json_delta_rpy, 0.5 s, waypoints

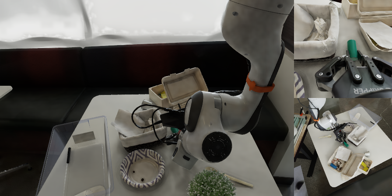R 564 -10 25, 60 -49 -63, -59 -80 7, 28. Camera 275 467 581, 56 -61 -56, -77 -64 -8

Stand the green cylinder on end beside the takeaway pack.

{"arm": {"position": {"x": -15.2, "y": -6.7, "z": 87.8}, "rotation": {"roll": 12.3, "pitch": 16.1, "yaw": 1.6}, "grip": 0.00}}
